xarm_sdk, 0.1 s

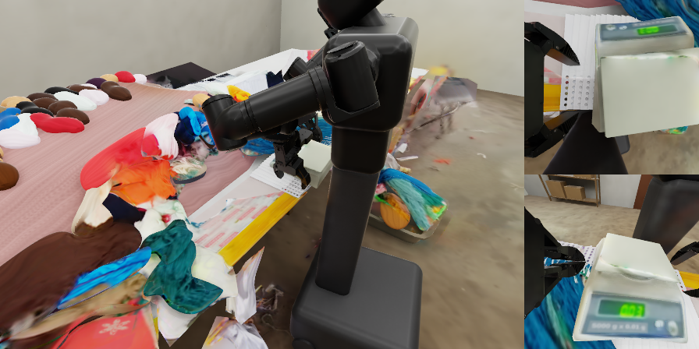R 179 -299 91, -63 19 -76, 77 2 -63, 0. L 193 -25 30, -3 -31 -95, -97 22 -4, 94. Camera -113 920 736, 35 -75 -56, -91 -42 0
right.set_servo_cartesian([179.1, -298.8, 91.4, -140.1, -9.0, 84.1])
right.set_gripper_position(0)
left.set_servo_cartesian([192.7, -24.7, 29.8, -177.5, -18.1, -103.5])
left.set_gripper_position(850)

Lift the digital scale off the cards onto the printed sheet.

right.set_servo_cartesian([178.7, -298.0, 85.9, -140.0, -8.9, 84.0])
left.set_servo_cartesian([186.9, -29.6, 27.4, -177.1, -17.3, -104.1])
